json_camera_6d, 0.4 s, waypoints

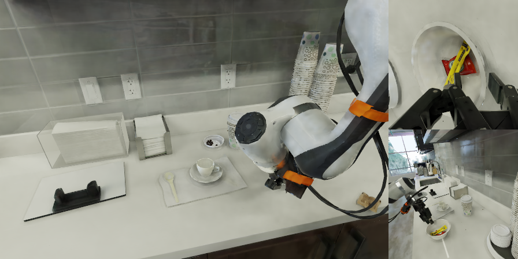R 293 145 672, 53 43 73, -53 84 -11, 41. Camera 527, -5 -88 -48
{"arm": {"position": [0.293, 0.145, 0.672], "rotation": [0.659, 0.326, -0.678, -0.530, 0.840, -0.112], "gripper": 0.041}}

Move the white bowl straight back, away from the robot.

{"arm": {"position": [0.302, 0.166, 0.697], "rotation": [0.653, 0.334, -0.679, -0.544, 0.831, -0.114], "gripper": 0.040}}
